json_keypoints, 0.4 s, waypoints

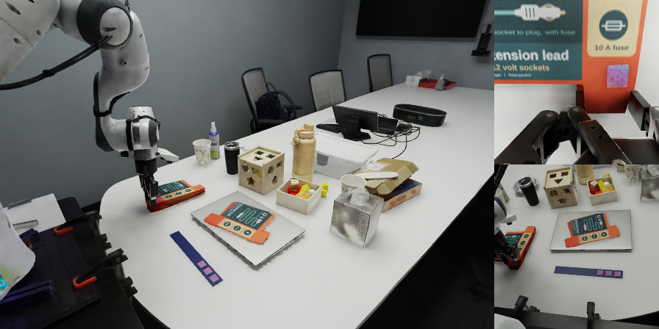R 421 271 44, -10 -9 -99, -5 -99 10, 49. Camera 123 -661 629, 57 69 -44, 77 -64 -2
{"arm": {"points": [432.6, 282.3, 163.3, 422.7, 305.3, 41.0, 419.1, 237.1, 47.7]}}

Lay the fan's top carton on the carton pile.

{"arm": {"points": [434.8, 285.6, 159.4, 426.3, 304.8, 37.6, 422.6, 246.3, 42.9]}}
